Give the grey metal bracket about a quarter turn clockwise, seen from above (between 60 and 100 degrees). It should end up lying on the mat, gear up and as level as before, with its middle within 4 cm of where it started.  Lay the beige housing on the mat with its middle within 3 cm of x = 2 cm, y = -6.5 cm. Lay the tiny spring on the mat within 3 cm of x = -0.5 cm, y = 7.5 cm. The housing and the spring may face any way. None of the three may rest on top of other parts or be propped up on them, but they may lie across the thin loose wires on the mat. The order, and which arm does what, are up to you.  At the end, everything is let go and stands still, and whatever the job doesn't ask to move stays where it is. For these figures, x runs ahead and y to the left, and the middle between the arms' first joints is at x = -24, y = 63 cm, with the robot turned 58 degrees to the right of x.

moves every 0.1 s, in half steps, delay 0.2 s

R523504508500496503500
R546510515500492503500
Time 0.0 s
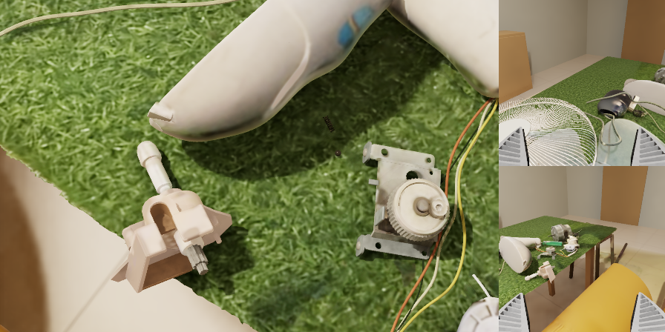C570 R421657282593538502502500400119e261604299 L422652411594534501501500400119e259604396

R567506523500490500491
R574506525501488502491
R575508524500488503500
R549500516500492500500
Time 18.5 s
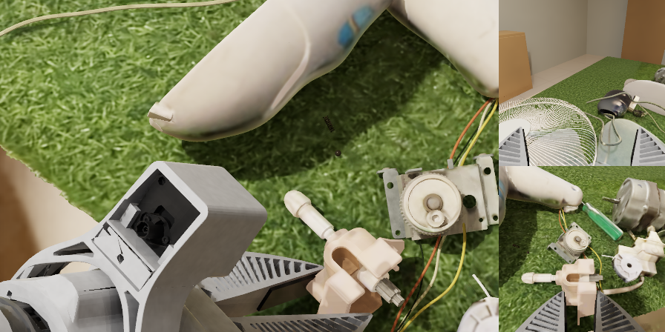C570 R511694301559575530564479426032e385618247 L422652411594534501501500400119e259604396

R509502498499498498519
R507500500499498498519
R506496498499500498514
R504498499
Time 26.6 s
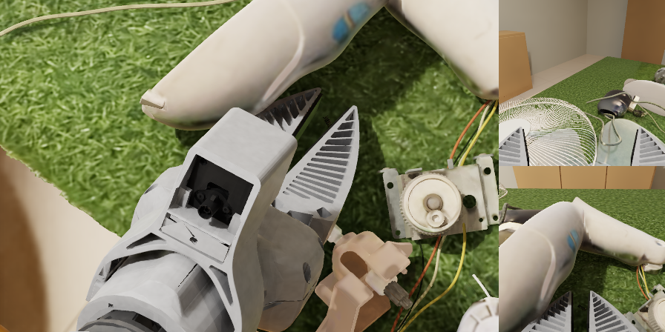C570 R511697333540555573587501451016e396622272 L422652411594534501501500400119e259604396

R503500500
R503502498
R503500500
hold
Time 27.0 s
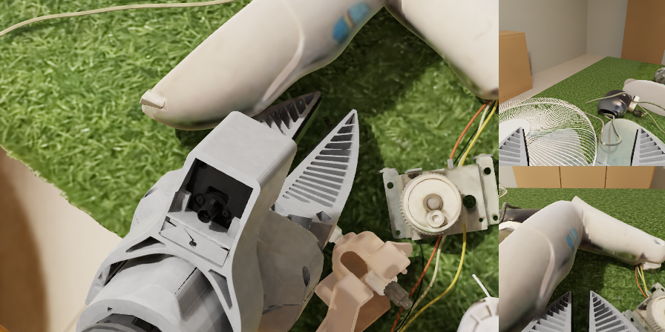C570 R511697332540555573587501451016e396622272 L422652411594534501501500400119e259604396

hold
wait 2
R503500500499502498496
hold
R498500497500500500495
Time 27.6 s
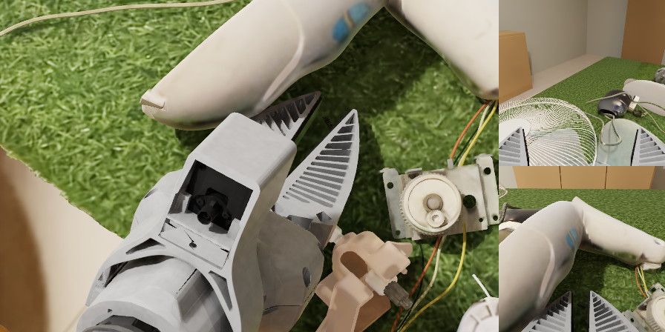C570 R511697333541554573587500451015e396622272 L422652411594534501501500400119e259604396

hold
hold
R503500498
R503500498
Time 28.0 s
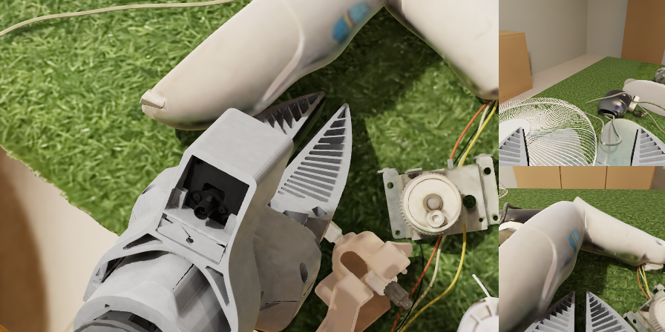C570 R511697333541554573587500451009e395622271 L422652411594534501501500400119e259604396

R505500496
R505500496
R505498496
R503500498
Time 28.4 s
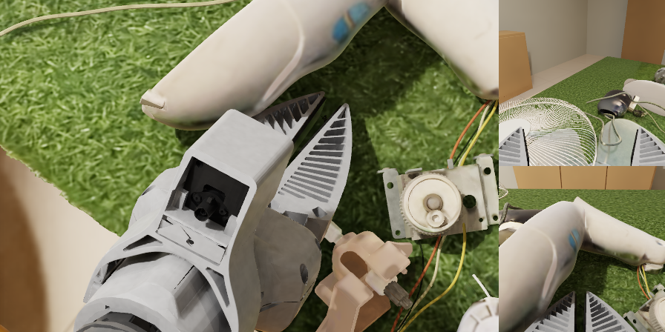C570 R511697333541554574587501451009e395622272 L422652411594534501501500400119e259604396

R503500498
R503500498
hold
hold
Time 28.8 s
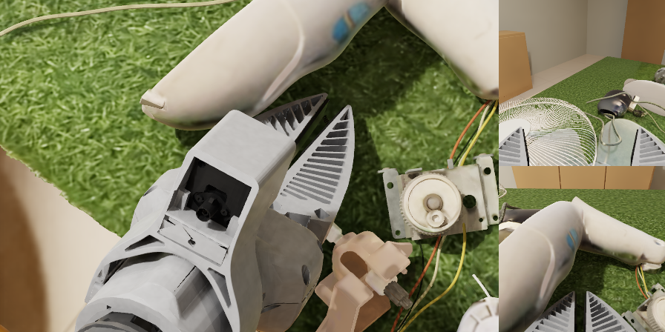C570 R511697333541554573587500451009e395622272 L422652411594534501501500400119e259604396

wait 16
R500500500500500500495
R500500500500500500495
hold
hold
hold
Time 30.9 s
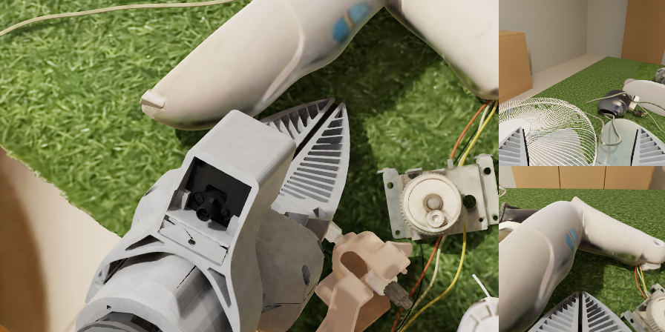C570 R511697333541554573587500451000e395622271 L422652411594534501501500400119e259604396

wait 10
R498492497
R496484495
R492482479
R487486470
R488490467
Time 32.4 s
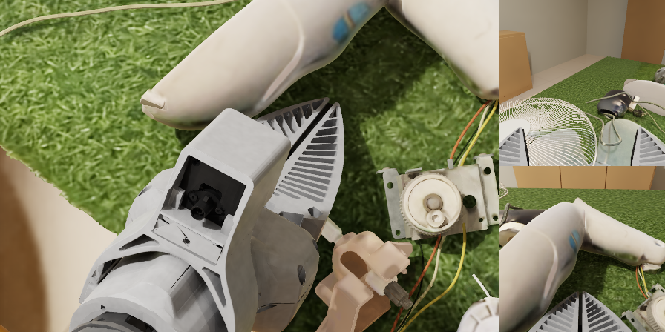C570 R510696332541555573587500451000e394622268 L422652411594534501501500400119e259604396

R492490476
R494492482
R495494486
R496494488
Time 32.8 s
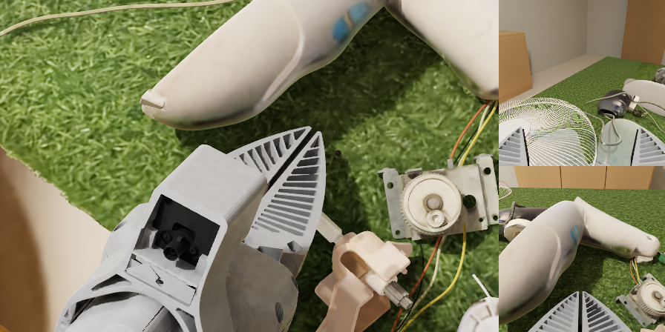C570 R507695326541555573587500451000e391622260 L422652411594534501501500400119e259604396

R497492490
R498492491
R498494491
R498494491
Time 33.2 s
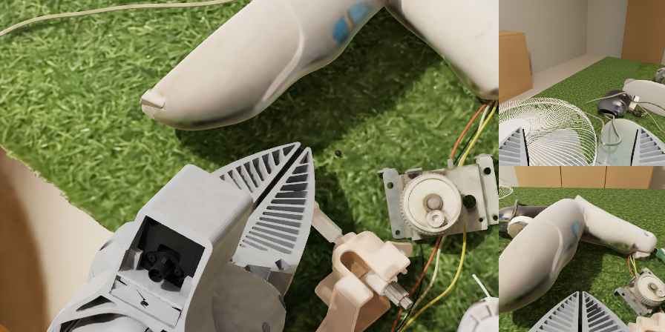C570 R506694324541555573587500451000e389622258 L422652411594534501501500400119e259604396

R501494494
R502494499
R502492503
R502492503
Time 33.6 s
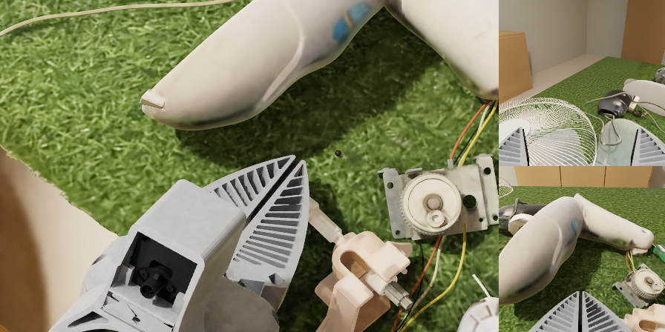C570 R505694322541555573587500451000e389622256 L422652411594534501501500400119e259604396

R504494502
R504494502
R504496502
R503496500
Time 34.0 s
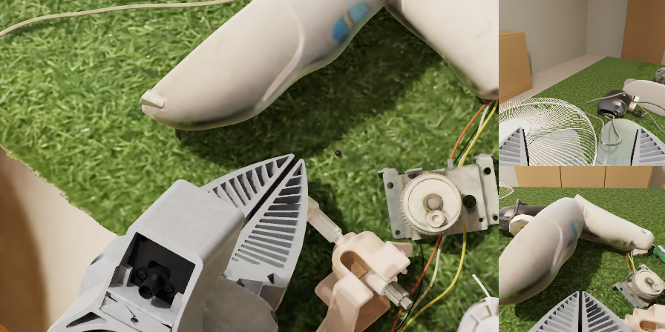C570 R505694322541555573587500451000e388622256 L422652411594534501501500400119e259604396

R501496502
hold
hold
hold
hold
